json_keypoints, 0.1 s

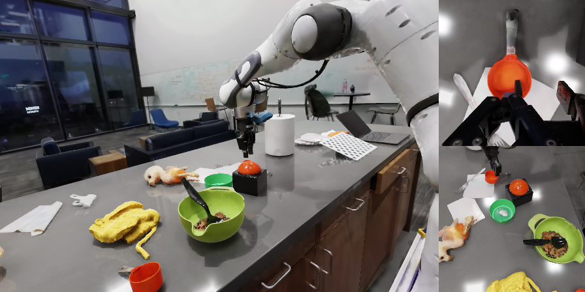R 664 -213 104, -4 -4 -100, -28 96 -2, 48. Camera 27 487 397, 74 -62 -25, -66 -75 -8
{"arm": {"points": [668.8, -208.3, 223.4, 672.9, -245.3, 104.4, 654.1, -180.4, 102.7]}}

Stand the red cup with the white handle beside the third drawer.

{"arm": {"points": [681.4, -229.9, 216.7, 688.3, -262.5, 96.6, 669.9, -197.3, 96.9]}}
